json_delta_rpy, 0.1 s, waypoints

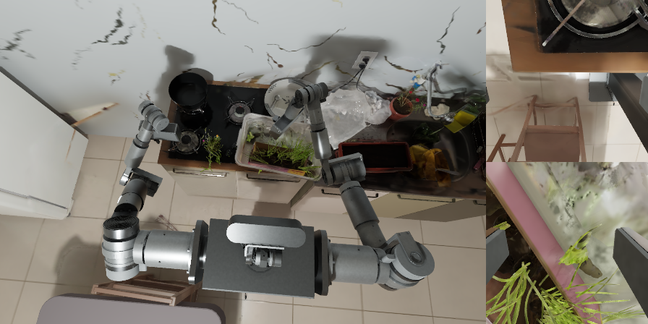R 530 -77 201, 1 13 -99, 78 -62 -7, 54. L 459 423 165, -1 1 -100, -2 -100 -1, 80. Camera -9 47 1308, 33 2 -94, 8 -100 0

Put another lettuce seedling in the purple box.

{"right": {"position": {"x": -2.5, "y": -37.0, "z": -11.9}, "rotation": {"roll": -2.6, "pitch": 3.1, "yaw": -20.1}, "grip": 0.67}, "left": {"position": {"x": -0.1, "y": 0.0, "z": -0.1}}}
